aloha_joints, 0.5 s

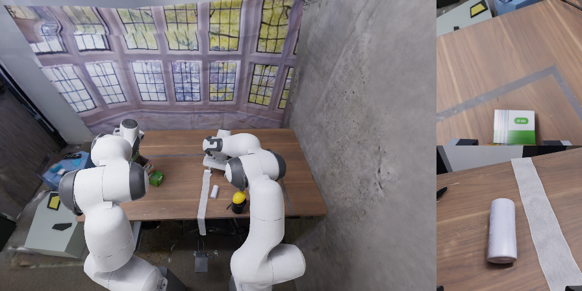R joints 3 38 9 -100 10 109 -112, 541 -103 95, -50 17 -85, 32 95 0, 71. L joints -24 17 37 -120 13 146 -19, 603 404 249, 16 34 -93, 90 -43 0, 37. Camera -127 -64 1117, 66 -4 -75, -5 -100 1
[-0.416, 0.297, 0.638, -2.088, 0.233, 2.545, -0.338, 0.47, 0.052, 0.672, 0.149, -1.745, 0.183, 1.911, -1.949, 0.91]

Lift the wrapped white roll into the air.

[-0.504, 0.263, 0.660, -2.234, 0.326, 2.632, -0.477, 0.46, 0.053, 0.662, 0.147, -1.756, 0.181, 1.914, -1.946, 0.93]
